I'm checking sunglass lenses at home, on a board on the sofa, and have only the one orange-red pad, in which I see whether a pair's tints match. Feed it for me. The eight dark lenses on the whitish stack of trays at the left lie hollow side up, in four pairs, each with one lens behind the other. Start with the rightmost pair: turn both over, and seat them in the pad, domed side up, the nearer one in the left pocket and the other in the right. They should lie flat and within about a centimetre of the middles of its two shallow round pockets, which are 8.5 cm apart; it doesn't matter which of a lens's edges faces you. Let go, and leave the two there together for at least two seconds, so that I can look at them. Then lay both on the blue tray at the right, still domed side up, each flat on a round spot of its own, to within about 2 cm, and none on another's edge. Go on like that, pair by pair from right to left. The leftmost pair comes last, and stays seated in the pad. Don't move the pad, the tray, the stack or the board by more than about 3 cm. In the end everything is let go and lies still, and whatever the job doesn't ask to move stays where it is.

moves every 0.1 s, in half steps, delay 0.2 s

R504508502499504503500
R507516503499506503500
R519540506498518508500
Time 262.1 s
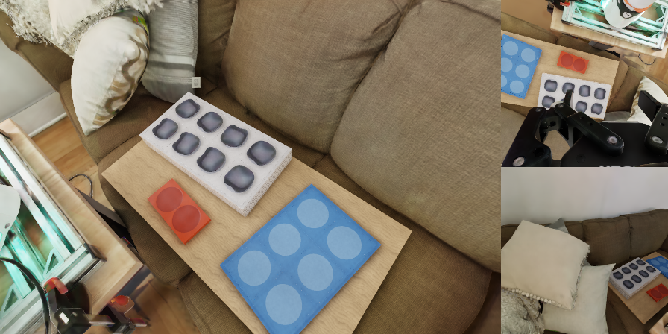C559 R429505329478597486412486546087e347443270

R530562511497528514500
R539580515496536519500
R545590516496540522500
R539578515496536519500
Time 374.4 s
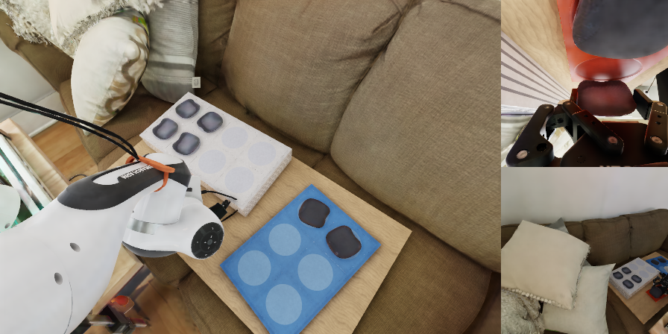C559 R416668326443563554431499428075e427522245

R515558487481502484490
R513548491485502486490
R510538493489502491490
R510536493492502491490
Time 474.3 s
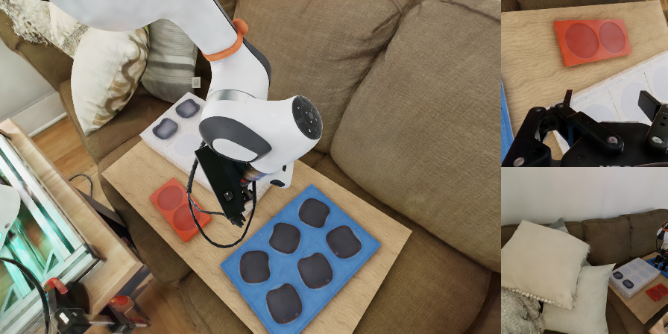C559 R459645326440579513465460584087e431494311

R472498558484534519500
R468500563482536520500
R471500556482534520500
R467504561482534520500
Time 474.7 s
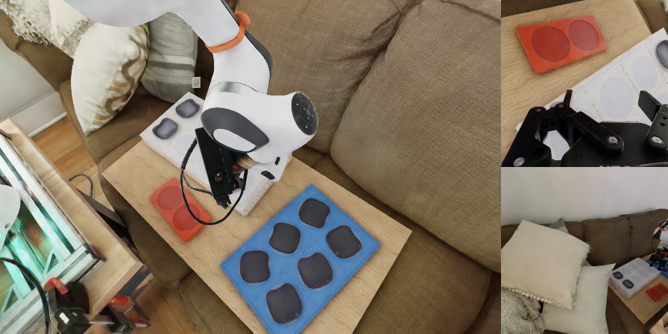C559 R455644337436574520483460590087e431495313

R466506567482534520500
R466506564482534520500
R464508568481534522500
R463508569481534522500
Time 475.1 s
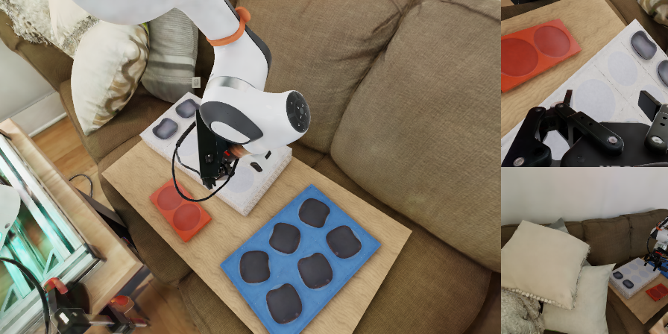C559 R450644349433569528501463593087e431497316

R466510567481534522500
R463512569481534522500
R461512570481534522500
R463512566481534522500
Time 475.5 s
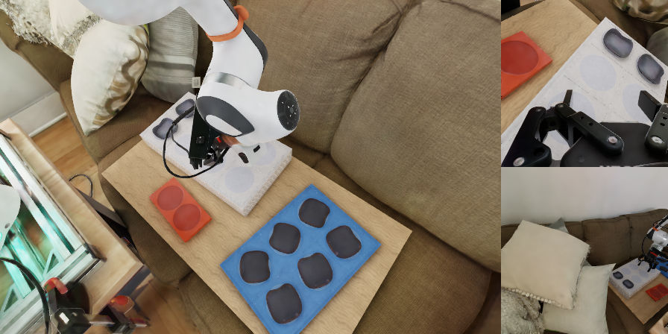C559 R444644362432563537520467592087e431499318

R463514569481534522500
R464514571480534521500
R466516567480534521500
R464520568479534519500
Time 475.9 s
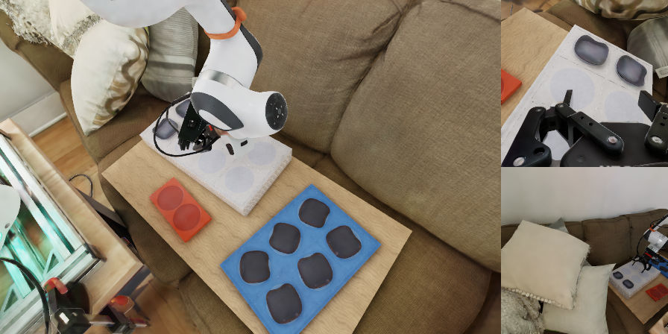C559 R439644374432557545536472589087e430501320

R463522569478534520500
R462522565478532520500
R461524560478532520500
R464526554479530519500
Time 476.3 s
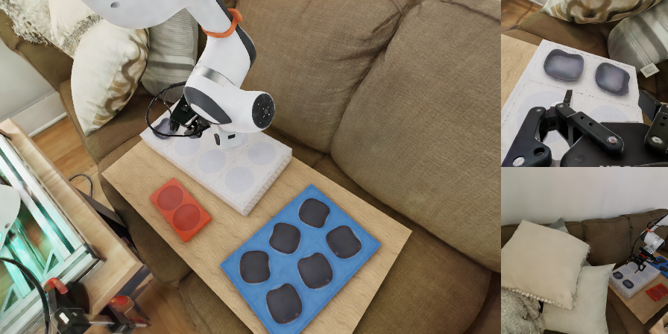C559 R435644387434552554552479583087e430503322

R467528544480528516500
R471526532481524515500
R475528520480522514500
R479530512482520512500
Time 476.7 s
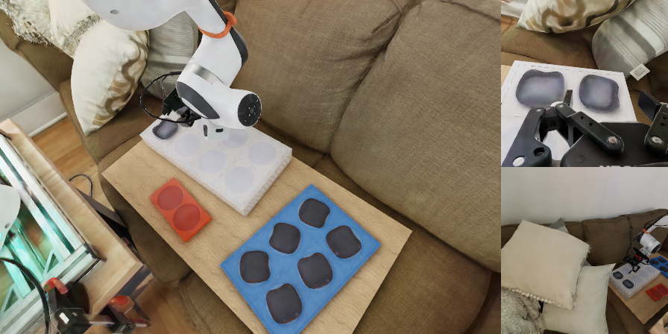C559 R431645398438548562565487575087e430506324

R482530505482516512500
R481530501482514510500
R483528500482512510500
R487526495484510509500
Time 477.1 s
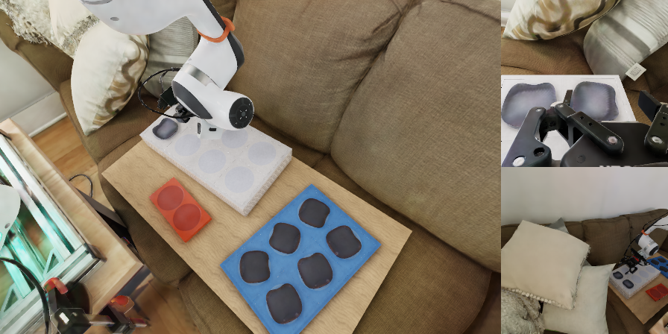C559 R429647402441547565570491570087e430507325

R488528493484510509500
R490532492484510509500e495512513
R490530490486508507500
R492530488485506506500
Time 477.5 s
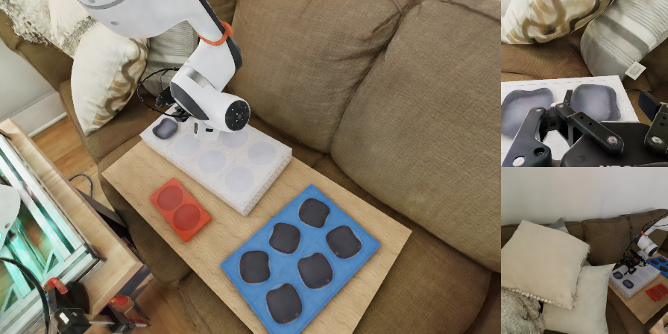C559 R428648403442546567574494567087e430509325

R493528486486504505500
R493526486485504503500
R494524485485502503500
R494524485485502503500
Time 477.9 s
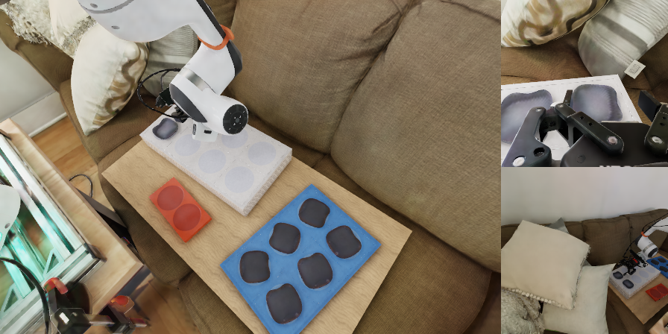C559 R428649403443546568576496565087e430510325

R493520486488500503500
R494514487491498501500
R496508491
R498502494
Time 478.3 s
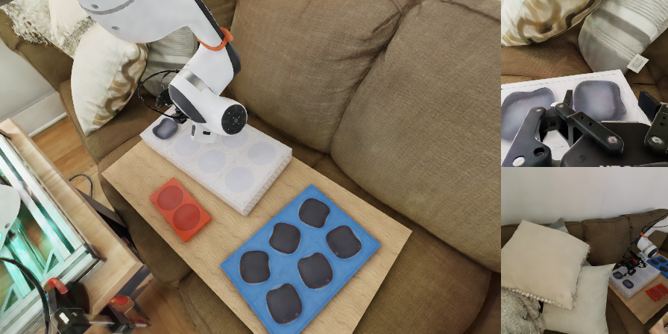C559 R427652402443549566576500565087e429510326

hold
hold
hold
hold
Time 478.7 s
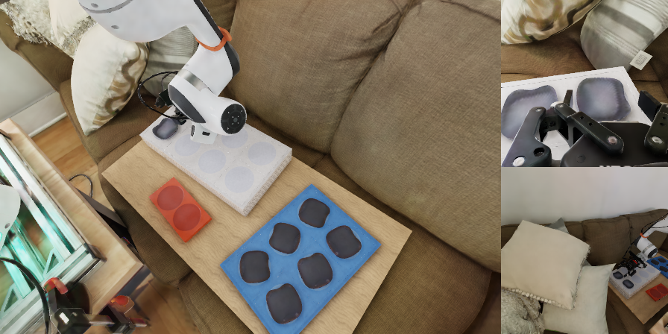C559 R427652402443549566576501565087e429510327

hold
hold
hold
R498508504
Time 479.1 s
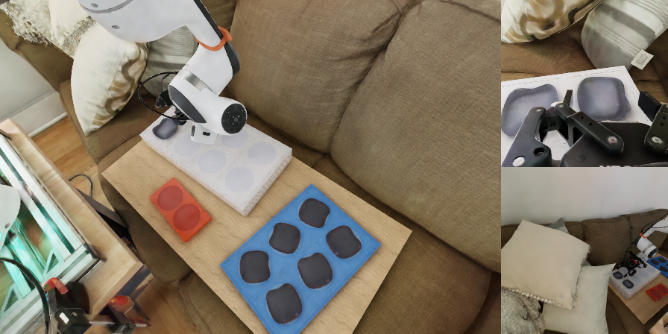C559 R427652402443550565575500566087e429511327

R495520506
R495532506
R495544506
R495540506
R497532507
R499522506
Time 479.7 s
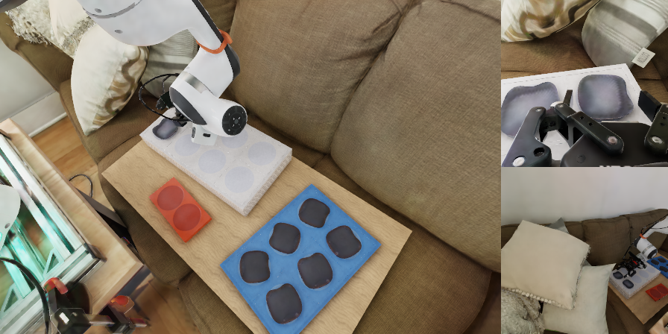C559 R427656401443549565576501566087e429513327

R500514507
R500510507
R499510506
R498510504
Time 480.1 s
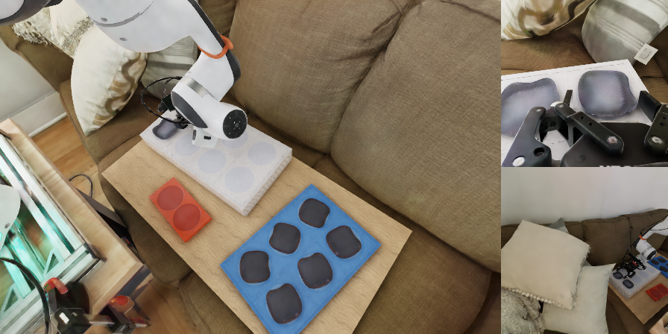C559 R427657402443549565576501565087e429515327

R498510504
R498506501
hold
R498502501502500499479
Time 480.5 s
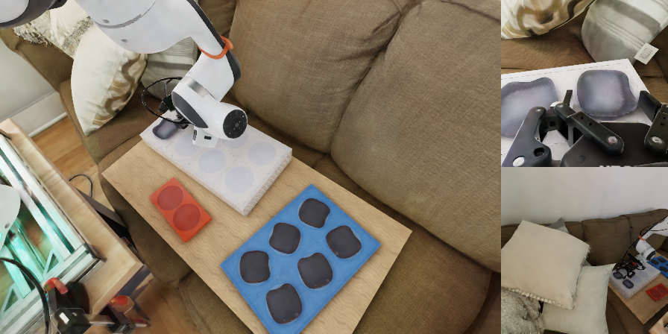C559 R427658402443549565575501566088e429515327

R498502501502500499479
R500500500502502499475
R496502498500502500484
R496494498500502500460
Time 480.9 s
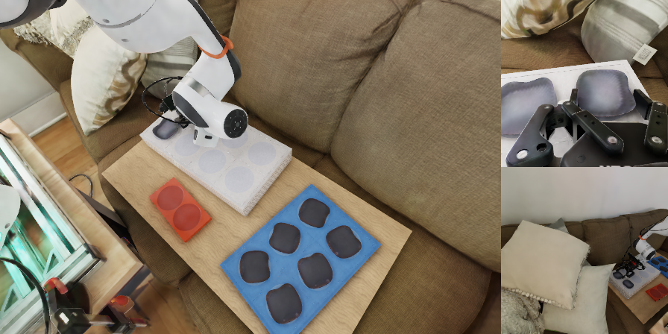C559 R427657403443549566575500566074e429515327

R496488498500502500460
R497470495502498496460
R496452491505496494490
R496436481511490485490
